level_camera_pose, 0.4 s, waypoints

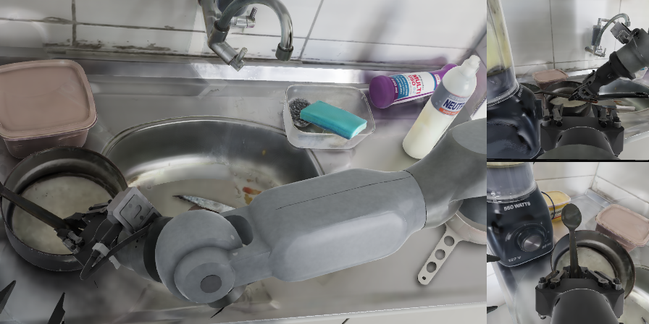R -101 764 422, -58 69 43, 48 -14 87, 18. L -107 707 294, 16 31 94, 99 0 -17, 62. Camera 976, 17 78 60, 98 -21 0
R475691356442569543548486587018 L473677323516531594599500483062

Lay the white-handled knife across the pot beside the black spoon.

R475691355442569543548486587038
